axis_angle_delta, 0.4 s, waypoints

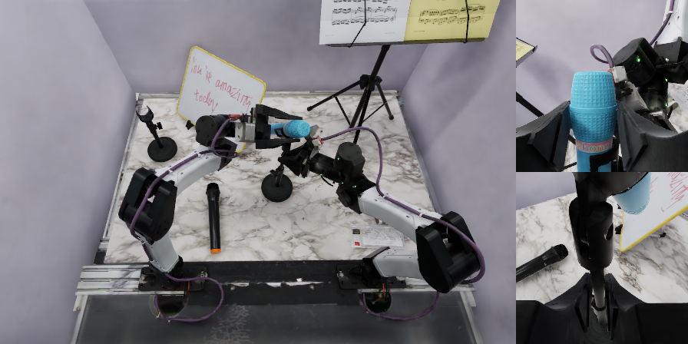R 303 -39 221, 49 87 -4, 87 -49 -1, 12. L 281 -55 379, -27 -93 26, -80 6 -60, 45. Camera -165 35 949, 50 0 -87, -1 -100 -1

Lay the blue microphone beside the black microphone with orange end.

right position: 0.1 -0.5 -2.9; rotation: -0.60 0.74 -0.31 5.1; gripper: 0.0
left position: -2.6 -0.2 2.3; rotation: -0.46 -0.80 -0.39 6.5; gripper: 0.0
